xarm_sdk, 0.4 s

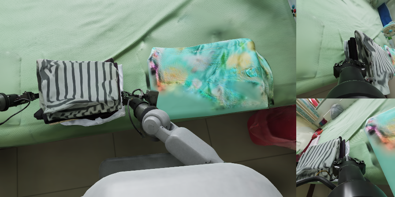R 470 66 95, 63 42 -65, 4 -85 -52, 10. L 482 415 97, 35 -47 -81, 4 -86 51, 10. Camera 116 -14 1152, 29 -2 -96, -8 -100 0
right.set_servo_cartesian([469.9, 66.4, 95.0, -141.3, -33.5, -21.4])
right.set_gripper_position(93)
left.set_servo_cartesian([481.8, 415.3, 97.2, 147.8, -16.4, 12.7])
left.set_gripper_position(98)

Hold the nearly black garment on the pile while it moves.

right.set_servo_cartesian([474.8, 31.5, 160.4, -141.2, -33.9, -21.8])
right.set_gripper_position(0)
left.set_servo_cartesian([487.3, 385.6, 163.2, 147.7, -17.1, 13.0])
left.set_gripper_position(0)
